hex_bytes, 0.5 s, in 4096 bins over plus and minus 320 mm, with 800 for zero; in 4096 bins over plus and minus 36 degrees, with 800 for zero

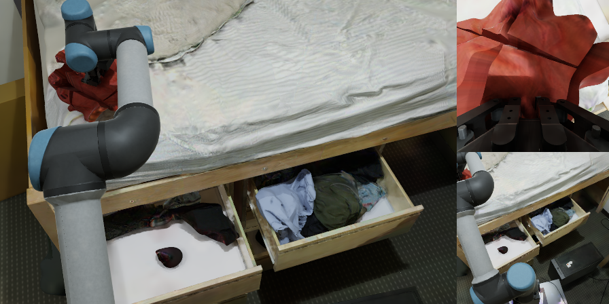R -401 997 1025, -3 100 8, -30 7 -95, 8. Camera 1106, 0 80 60, 100 0 0

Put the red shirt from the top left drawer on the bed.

8007FE8028067F97FC5ED
